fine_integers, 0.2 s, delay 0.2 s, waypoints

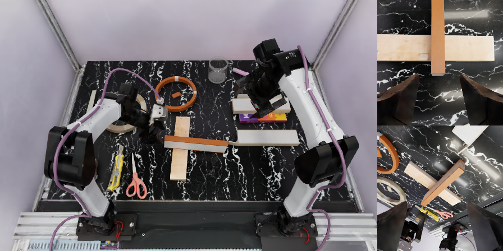R 335 -166 251, 28 9 -95, -80 -52 -29, 86. L 298 124 116, -5 -80 -59, -100 4 4, 62. Camera -174 7 949, 52 2 -85, 1 -100 -2
33526,-16554,25097,-25463,14071,-3079,8633,29784,12390,11646,16325,-16589,7786,6183

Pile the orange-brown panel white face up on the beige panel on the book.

33526,-16554,25097,-25459,13955,-3011,8680,29802,12393,11337,16476,-16561,7659,6244
